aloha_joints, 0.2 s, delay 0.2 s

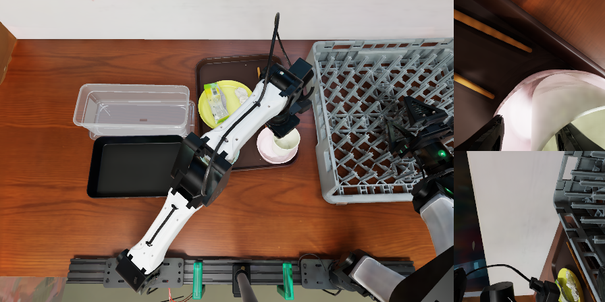R joints -37 79 34 29 -56 73, 357 -362 225, 94 30 -16, -13 -13 -98, 91. L joints -41 147 140 -76 8 10, 384 -108 73, 2 -18 -98, -77 -63 10, 35. Camera 64 36 792, 33 1 -94, 1 -100 0
[-0.713, 2.573, 2.442, -1.326, 0.133, 0.166, 0.39, -0.654, 1.377, 0.592, 0.514, -0.976, 1.282, 1.00]

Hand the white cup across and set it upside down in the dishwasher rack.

[-0.718, 2.558, 2.435, -1.328, 0.121, 0.177, 0.40, -0.654, 1.377, 0.592, 0.514, -0.976, 1.282, 1.00]
